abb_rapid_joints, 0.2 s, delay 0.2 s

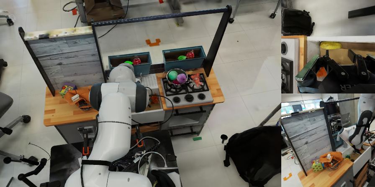R joints -9 76 1 -75 -47 130 28, 576 -190 -33, -26 -51 -82, -9 86 -51, 60. Camera -139 -80 1271, 53 -6 -84, -12 -99 0
MoveAbsJ [-9.2,76.2,1.0,-75.2,-47.2,129.9,28.1], vmax, fine, tool0;
g_MoveTo 59.9;

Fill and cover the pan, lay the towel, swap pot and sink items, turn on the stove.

MoveAbsJ [-9.2,80.4,0.4,-70.9,-47.1,129.3,27.3], vmax, fine, tool0;
g_MoveTo 60.3;
